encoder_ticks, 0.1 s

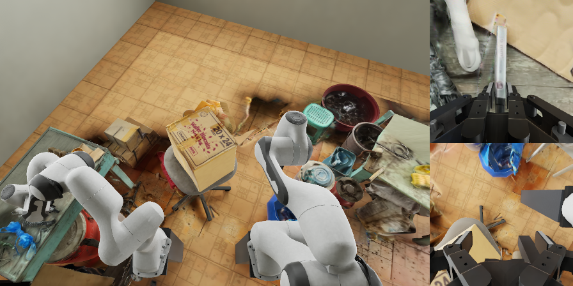R joints 0 -40 1 -154 0 111 45, 322 -276 428, -4 -1 -100, -100 -3 4, 85. L joints 48 60 27 -97 -45 146 -15, 165 898 28, 0 1 -100, 95 -32 0, 17. Camera -116 -4 1388, 48 -1 -88, 3 -100 2
2052,1589,2055,296,2044,3315,2555,85,2595,2728,2360,945,1540,3708,1882,17

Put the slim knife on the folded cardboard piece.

2052,1589,2055,296,2044,3315,2555,85,2499,2627,2432,869,1557,3648,1737,0
